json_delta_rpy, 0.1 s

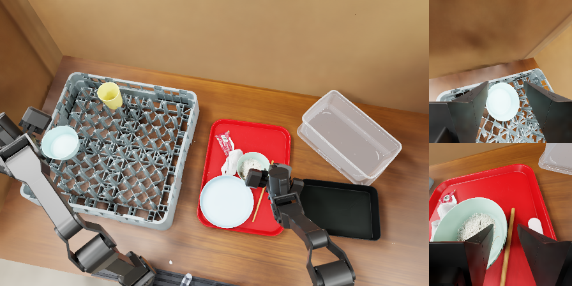R 409 -91 52, 72 18 -67, 4 -98 -22, 34. L 296 632 304, 46 61 -65, 89 -33 32, 50. Camera 22 31 1158, 38 7 -92, 19 -98 0

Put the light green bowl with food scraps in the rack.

{"right": {"position": {"x": 1.1, "y": 0.2, "z": -3.6}, "grip": 0.40}}
